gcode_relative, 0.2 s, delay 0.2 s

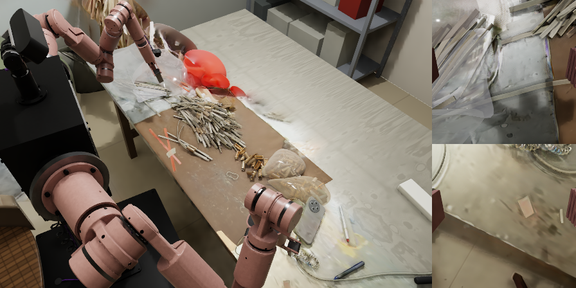R 387 -441 143, 28 1 -96, 62 -77 18, 81. L 380 438 134, 25 0 -97, -3 -100 0, 81. Camera 44 -765 1057, 30 60 -74, 89 -45 0

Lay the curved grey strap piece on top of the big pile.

T1 G91 G1 X0.5 Y0.2 Z0.1
T2 G91 G1 X-0.7 Y-30.7 Z-3.8 A-1.0 B1.8 C8.6 S81.4
